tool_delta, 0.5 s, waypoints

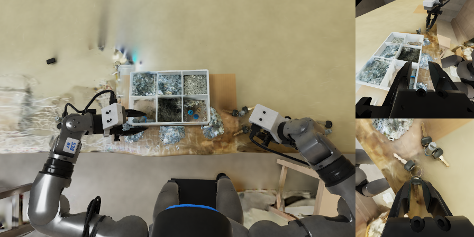R 190 681 110, -36 92 17, 49 4 87, 20. L -132 613 128, 88 46 14, 16 -1 -99, 34. Camera 701, -6 97 21, 100 6 0

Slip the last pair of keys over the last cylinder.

R504518435496506487480 L500500500500500500499
